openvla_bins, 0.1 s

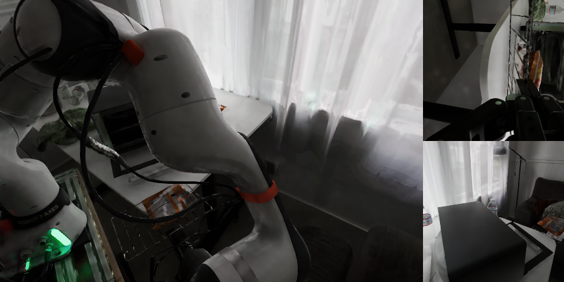R -98 231 599, -52 -21 82, -24 -89 -38, 4. Camera 627, -7 -78 -62

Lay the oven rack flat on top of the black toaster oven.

128 128 128 128 128 128 0
